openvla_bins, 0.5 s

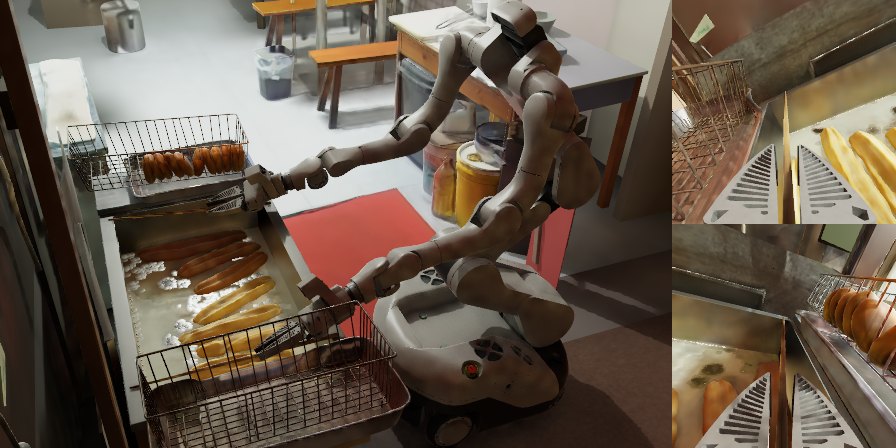R -381 -50 2133, -94 32 11, -18 -76 62, 29. L -171 298 1624, -84 51 -20, -31 -14 94, 28. Base. Camera 1173, 0 -83 -56

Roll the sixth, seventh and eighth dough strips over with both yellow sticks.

124 132 133 127 127 129 46 126 135 128 128 128 129 45 128 128 128
